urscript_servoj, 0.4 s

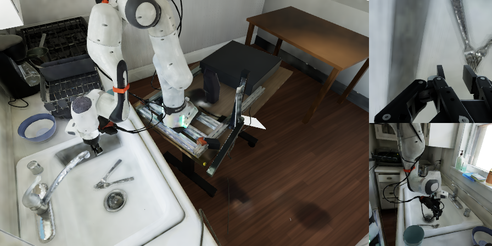R joints -18 9 2 -150 -37 162 26, 432 -120 10, 6 -20 -98, 11 97 -19, 32. Camera 596 597 864, -51 -44 -74, -66 75 0
servoj([-0.3154, 0.1645, 0.0364, -2.6113, -0.6472, 2.8292, 0.4534])
rq_move(162)

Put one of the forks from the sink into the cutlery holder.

servoj([-0.3207, 0.3862, 0.0398, -2.5317, -0.6730, 2.9367, 0.4216])
rq_move(163)
